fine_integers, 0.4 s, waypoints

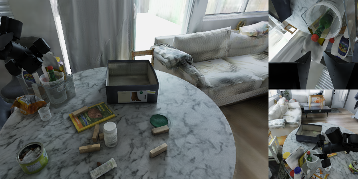R 470 246 235, 66 39 -64, -75 43 -51, 28. Camera 136 -510 565, 69 46 -56, 57 -82 2
46969,24562,23547,-13362,18260,-1024,2754

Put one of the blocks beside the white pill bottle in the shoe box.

49454,19614,20153,-17909,16601,-3919,2779
